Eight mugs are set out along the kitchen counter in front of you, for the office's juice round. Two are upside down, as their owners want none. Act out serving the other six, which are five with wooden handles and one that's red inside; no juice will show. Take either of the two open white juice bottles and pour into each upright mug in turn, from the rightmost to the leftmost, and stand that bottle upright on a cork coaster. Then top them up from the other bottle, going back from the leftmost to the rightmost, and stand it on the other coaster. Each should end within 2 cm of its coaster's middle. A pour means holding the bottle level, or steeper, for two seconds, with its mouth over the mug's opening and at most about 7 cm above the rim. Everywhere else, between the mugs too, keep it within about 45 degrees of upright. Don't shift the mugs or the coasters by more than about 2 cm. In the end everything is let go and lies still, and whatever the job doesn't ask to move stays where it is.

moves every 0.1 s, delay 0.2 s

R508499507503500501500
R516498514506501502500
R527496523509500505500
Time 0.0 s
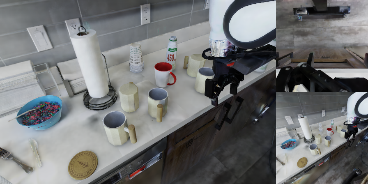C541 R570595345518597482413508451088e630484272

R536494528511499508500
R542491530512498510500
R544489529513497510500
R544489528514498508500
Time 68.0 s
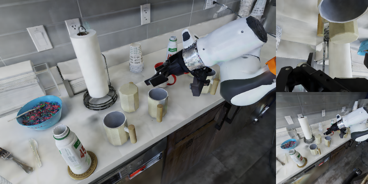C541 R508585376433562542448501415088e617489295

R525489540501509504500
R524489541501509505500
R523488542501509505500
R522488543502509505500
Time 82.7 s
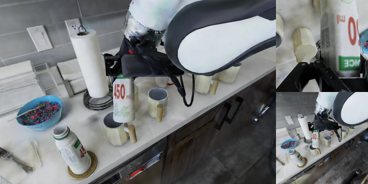C541 R483569345462589527410472467055e614487282

R489538465496499499490
R490541469498499498490
R489543471
R488543471500499499490
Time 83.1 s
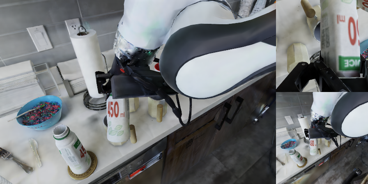C541 R480577334464591523410472468055e611488283

R487543470499499499490
R487542469498499499490
R488540471492499499490
R488538475487499499490
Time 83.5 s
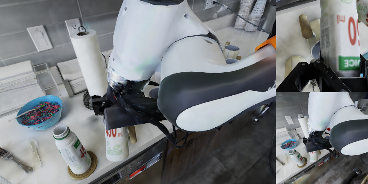C541 R477588326468592523409476467055e606490285

R490527483488500500490
R490517487483500501490
R491510489478499500490
R493504490473499500490
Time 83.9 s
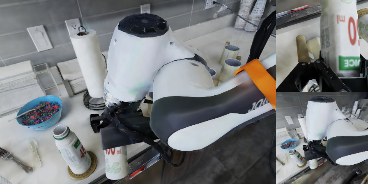C541 R476599320471595515407476471055e601492288

R495500491472499499490
R494497491471500499490
R492495490471501499490
R490494490470503500490
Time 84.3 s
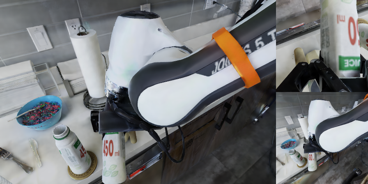C541 R476600318472596493406472479055e599494292

R487493491470504501490
R486491493470505503490
R485489494470506504490
R485487495470508504490
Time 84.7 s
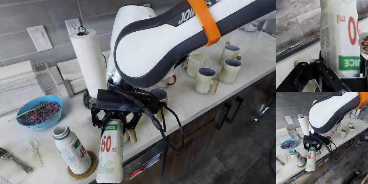C541 R475599317473591469405470493055e598496299

R485486496471508505490
R485486497474508505490
R486486497477507505490
R489489496484504505490
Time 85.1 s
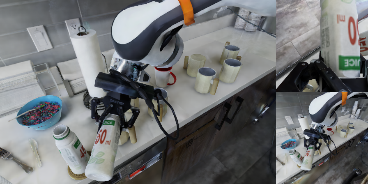C541 R473596316469581451405468508055e597499305

R491491496489502504490
R493493495493501504490
R494494495495500504490
R495494496496500504490
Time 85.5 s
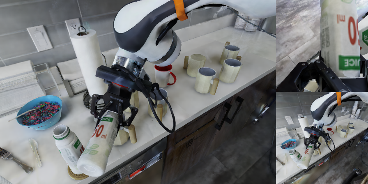C541 R471594317464572441407469518055e596502309

R495495497496500503490
R497496499497500503490
R498498500
hold
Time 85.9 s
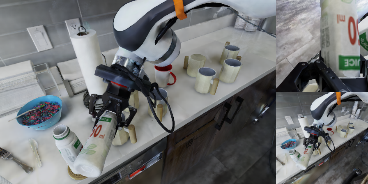C541 R470593316463570439407468519055e596502310

hold
hold
hold
hold
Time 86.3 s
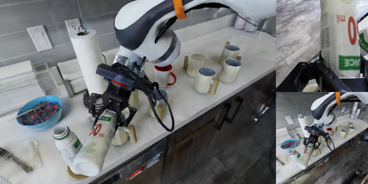C541 R470593316462568438408466520055e596502310

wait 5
R503504499506498499490
R504507499511495498490
R507511499519493498490
R508513500525491498490
R508512501529491498490
R511512502531492498490
R513511504532493499490
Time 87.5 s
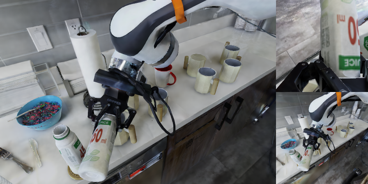C541 R470596315467576444406465507055e595502308

R514510506532495499490
R515508508532496500490
R514506509533497501490
R513504511533499502490
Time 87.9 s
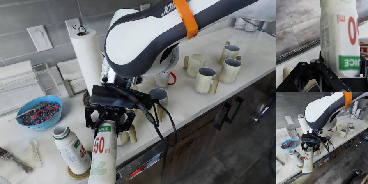C541 R471599314473589464406467488055e595499302

R511501511533500503490
R510495511532501503490
R509489510531501504490
R524476509528497503490
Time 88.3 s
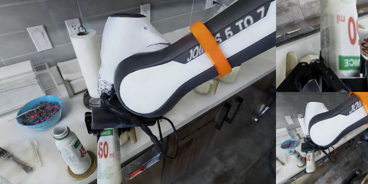C541 R472602317474596487407472477055e596496296

R540464507526493501490
R552463508519490500490
R558466509515490499490
R559473510511489498490
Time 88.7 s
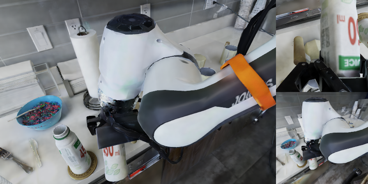C541 R476598320474596514408480466055e600492289

R559483515509488497490
R557491519507487496490
R554495522506487496490
R552497525505487496490
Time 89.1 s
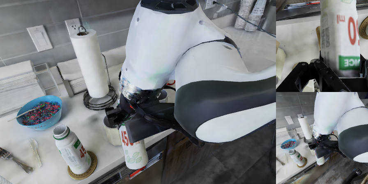C541 R489591324475594522411487455055e612487281

R550497525505487497490
R547497525505487497490
R546497525505487497490
R544498525505487498490
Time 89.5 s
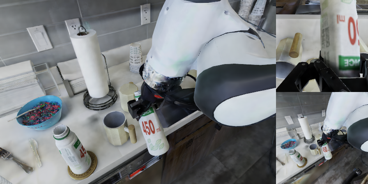C541 R503591332478595522416494445055e619486278

R544498525505487498490
R543499526505487497490
R541501527505487497490
R538502528504486497490
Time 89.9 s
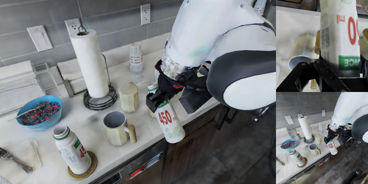C541 R515592341481595523423500436055e624485276

R533507531504486497490
R528510533504487497490
R523516532502488494490
R517520530500488492490
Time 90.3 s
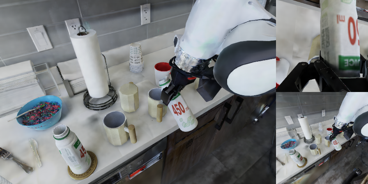C541 R524593350484596523430505429055e627485276

R510518522500491493490
R506516514496493487490
R504513508493495482490
R503506505490496478490
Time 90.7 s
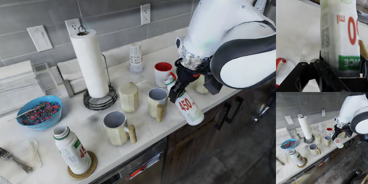C541 R532599358489597520437509422055e624485280

R500501504489496476490
R498497504489496476490
R496496504489496475490
R495495505489497475490
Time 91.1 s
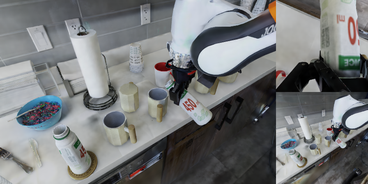C541 R536601357509599509441512420055e617487286

R494494506488497475490
R493493508488497475490
R492492510488497474490
R491491511489497474490
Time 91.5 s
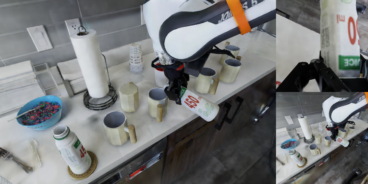C541 R537598355533594495445515418055e606492294

R490490511489497474490
R489491511490497478490
R489492511492498481490
R489495512495498487490
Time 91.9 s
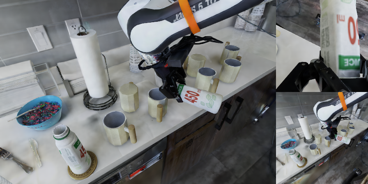C541 R538595355553583484449516415055e595500303

R491496511498498492490
R492497511501497496490
R494496509502497498490
R496495508502497499490
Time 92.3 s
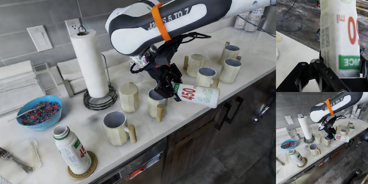C541 R537594356565572476452515414055e585510310

R497495507502497499490
R498497506
R499500504
R500502502
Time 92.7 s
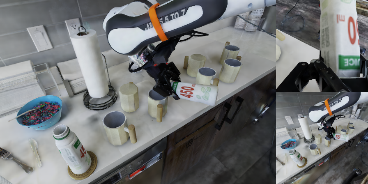C541 R536593357566572478453517413055e583512310

R500502501
hold
hold
hold
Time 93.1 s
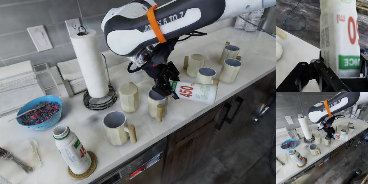C541 R535593358567571479454517413055e583512310

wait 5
R501503500503501506490
R501506500506501511490
R501511499510501518490
R504512496512501523490
R508511492513502526490
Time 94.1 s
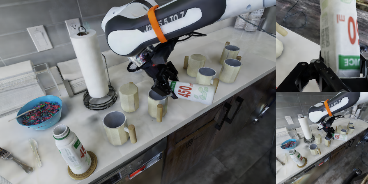C541 R534595360564575482454518413055e584511309

R511510488513503527490
R512509486513504528490
R512509484513504528490
R511509485513504528490
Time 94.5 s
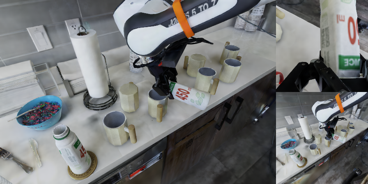C541 R532598362546589493452518414055e594500303

R510509485513504528490
R508507487513504529490
R507506488513504529490
R508498491513505529490
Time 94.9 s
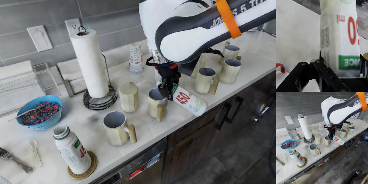C541 R530600363522597506448516416055e607491294

R508491493513505529490
R513485505509510526490
R517483516506514523490
R518485528502517518490
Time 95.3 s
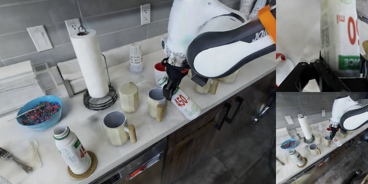C541 R529600363499599517445514418055e616487287

R515489536500518515490
R508495539498518513490
R502498541496518512490
R495501545495518511490
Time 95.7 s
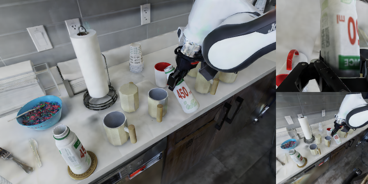C541 R533595373484596523431505427055e622486284

R490503548495518510490
R489506551493518509490
R490507552492518508490
R492512546486516506490
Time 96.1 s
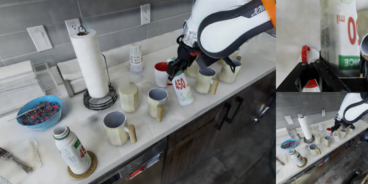C541 R534593385479595521421496439055e619487289

R494516539481514504490
R494517523477508502490
R495516511474502501490
R495510501473499500490
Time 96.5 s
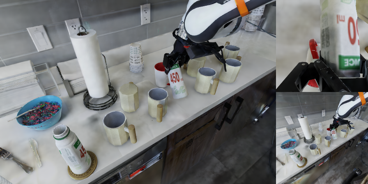C541 R533596396477597512413485452055e613491298

R495503497472498500490
R493496497472500501490
R491492497471502502490
R489490499471504503490
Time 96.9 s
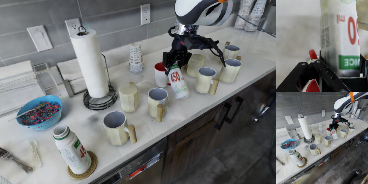C541 R534598396479597486413475457055e608496309

R487490501471506503490
R485490503471508503490
R484490504471511503490
R483490505472513503490
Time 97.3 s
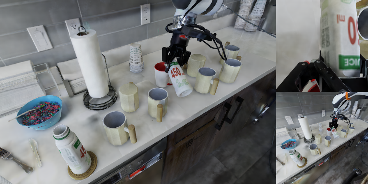C541 R533595393478589460413463466055e605504319

R483489506472514504490
R484489506475513504490
R485489507478513503490
R488492508485510502490
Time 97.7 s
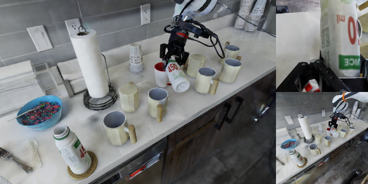C541 R530592392472575440413454484055e603514330

R491493507490508501490
R492494506494506500490
R493493504496505500490
R494493504496505500490
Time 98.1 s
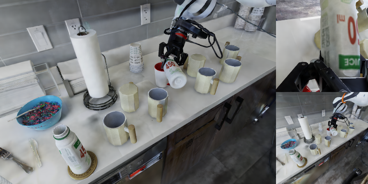C541 R529591393467566433413451495055e603521336

R495494504496505500490
R497496504497505501490
R499499503498503501490
hold
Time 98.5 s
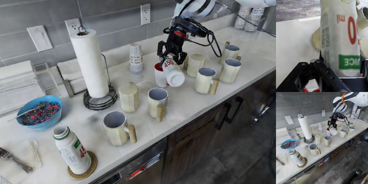C541 R527590393466565432413451498055e603522337

hold
R498500499
R498500499
hold
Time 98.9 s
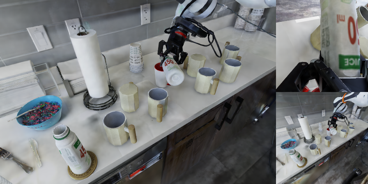C541 R527590394463563432413450501055e604523337

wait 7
R503504500506497498490
R505507500511495497490
R509510502519492497490
R512511501525490497490
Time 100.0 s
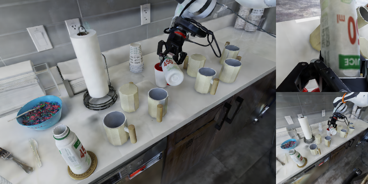C541 R527590394464564432413451500055e604522337

R516511499528489497490
R519510496529490497490
R521511494529491497490
R523512493529492498490
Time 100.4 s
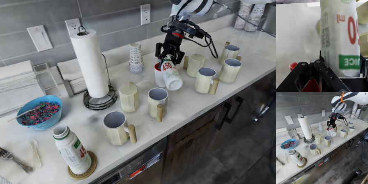C541 R526594397471579445412455483055e602517332

R523513493529493498490
R523514493529494499490
R521512493530497499490
R520509493530499499490
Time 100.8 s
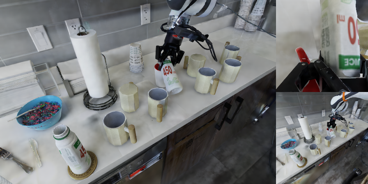C541 R527597400475592469412465467055e603506321

R519500492529500500490
R519491492529501500490
R531483485524500499490
R543479477520497497490
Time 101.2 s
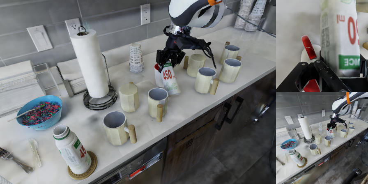C541 R527599403474597497412475459055e606498310

R549478472515496497490
R554480469511494496490
R555483466507493495490
R555486465505492495490
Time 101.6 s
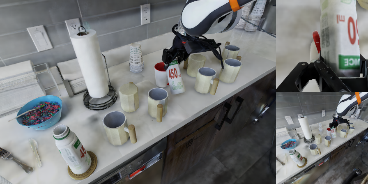C541 R534594401475596515412484455055e613491300

R555487465505490495490
R556488465504489495490
R556489465504489494490
R558490466504488494490
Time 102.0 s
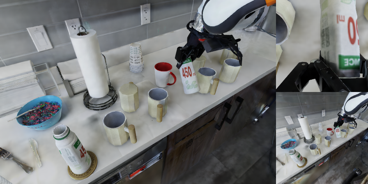C541 R547588395478596518413489451055e622487290

R559490466504488493490
R559491467504488493490
R560494472504488493490
R560497476504487492490
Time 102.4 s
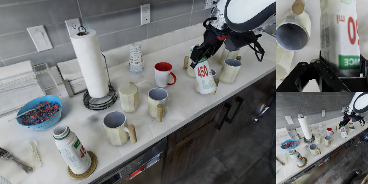C541 R560584390480596520417494445055e630485280

R560503486505486492490
R558509493506486491490
R553516502507485491490
R547522510508485492490
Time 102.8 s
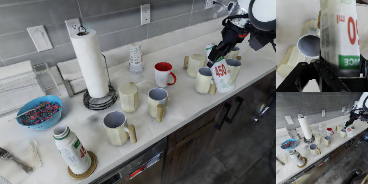C541 R575582387484596522421501438055e637485273

R537528517509485493490
R531533521510485493490
R526538523508486490490
R522539522506487488490
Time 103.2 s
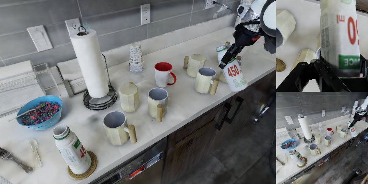C541 R587587392487595527428510431055e639485272

R515532517504489489490
R512527510499491485490
R511521505496492479490
R511513502493494475490
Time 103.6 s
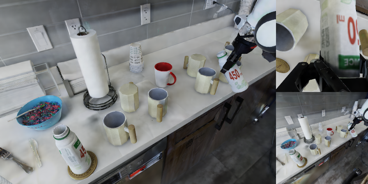C541 R593596398493595530435519426055e635485279

R509507500491496472490
R509501500490497471490
R509498501489498471490
R508496502489498471490
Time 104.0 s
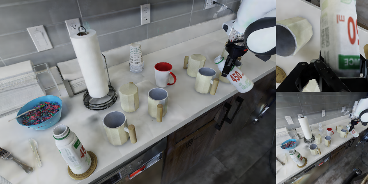C541 R596600397513596524443527422055e630485284

R507495503489498471490
R505494503489498471490
R503493503489498470490
R501492504489498470490
